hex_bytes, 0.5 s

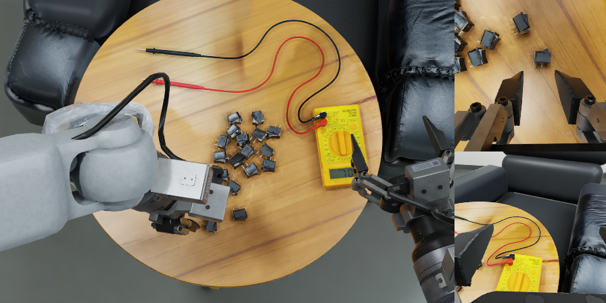R 212 948 271, -24 27 93, 97 1 25, 98. L -42 1061 171, 28 96 -5, -20 0 -98, 33. Camera 1112, 0 97 24, 100 0 0

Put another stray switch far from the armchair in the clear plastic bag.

8008008008008008000008288238428078047E2A8F
